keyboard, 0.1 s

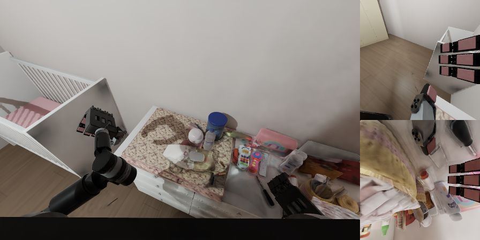R 555 826 216, -35 86 36, 42 -20 89, 85, tips -31 88 164, 1 177 200, -4 202 176, -2 222 148. L -385 584 415, 9 91 40, 92 8 -39, 61, tips -25 -98 158, -22 -160 172, -29 -182 148, -27 -201 120. Base. Camera 862, 1 73 68, 100 -1 0

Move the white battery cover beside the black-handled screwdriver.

R> d1 f1 w1 x1 L> x1
